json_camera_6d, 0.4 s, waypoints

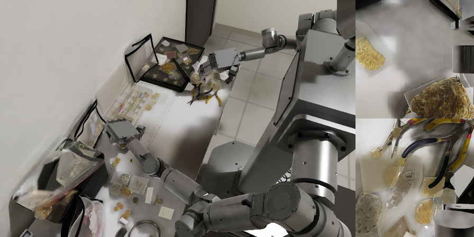R 197 -208 1178, -5 56 83, 92 35 -18, 89, tips -59 -44 148, -87 -146 147, -62 -165 144, -6 -90 63. L -258 104 1052, -12 70 70, -87 -41 26, 37, tips -56 83 128, -66 140 126, -31 132 119, -11 105 33. Camera 954, 0 -59 -81
{"right": {"position": [0.197, -0.208, 1.178], "rotation": [0.384, -0.751, 0.537, 0.922, 0.346, -0.176], "gripper": 0.089, "thumb": [-0.059, -0.044, 0.148], "index": [-0.087, -0.146, 0.147], "middle": [-0.062, -0.165, 0.144], "ring": [-0.006, -0.090, 0.063]}, "left": {"position": [-0.258, 0.104, 1.052], "rotation": [-0.473, 0.580, -0.663, -0.872, -0.414, 0.260], "gripper": 0.037, "thumb": [-0.056, 0.083, 0.128], "index": [-0.066, 0.140, 0.126], "middle": [-0.031, 0.132, 0.119], "ring": [-0.011, 0.105, 0.033]}}

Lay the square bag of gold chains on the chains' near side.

{"right": {"position": [0.199, -0.205, 1.180], "rotation": [0.389, -0.752, 0.533, 0.920, 0.350, -0.177], "gripper": 0.091, "thumb": [-0.059, -0.045, 0.148], "index": [-0.086, -0.145, 0.147], "middle": [-0.062, -0.164, 0.144], "ring": [-0.006, -0.090, 0.064]}, "left": {"position": [-0.227, 0.095, 1.051], "rotation": [-0.456, 0.588, -0.668, -0.882, -0.400, 0.250], "gripper": 0.034, "thumb": [-0.056, 0.085, 0.126], "index": [-0.067, 0.141, 0.127], "middle": [-0.031, 0.134, 0.120], "ring": [-0.011, 0.105, 0.033]}}
